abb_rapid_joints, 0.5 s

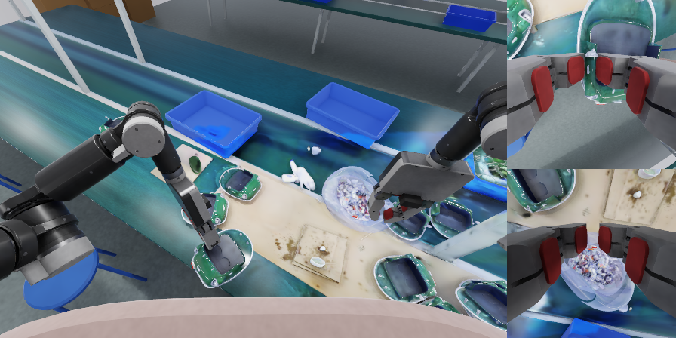R joints -48 63 -136 113 54 -117 73, 370 -398 191, 0 1 -100, 26 97 1, 20. L joints -134 -101 145 -76 -50 105 -15, 312 123 141, -25 -19 -95, -76 -57 31, 14. Torso joints 130. Base. Camera 77 1 808, 61 -1 -79, -1 -100 1
T_ROB_R: MoveAbsJ [-47.8,63.0,-135.9,112.8,54.3,-117.5,73.4], vmax, fine, tool0;
T_ROB_R: g_MoveTo 20.2;
T_ROB_L: MoveAbsJ [-134.0,-101.5,144.6,-75.7,-49.7,105.4,-15.2], vmax, fine, tool0;
T_ROB_L: g_MoveTo 13.6;
Set_torso [129.7];
Set_base [0.0,0.0,0.0];

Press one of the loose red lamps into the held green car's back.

T_ROB_R: g_MoveTo 20.4;
T_ROB_L: g_MoveTo 12.9;
Set_base [-12.4,-19.3,-2.5];
